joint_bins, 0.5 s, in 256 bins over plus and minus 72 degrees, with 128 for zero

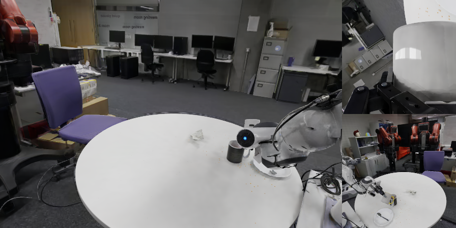R joints -95 -65 109 -151 -9 159 54, 425 -189 158, 6 -91 -40, 48 38 -79, 82. Camera 202 876 676, 56 -74 -38, -78 -62 5

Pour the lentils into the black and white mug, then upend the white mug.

128 128 128 128 128 128 127 122
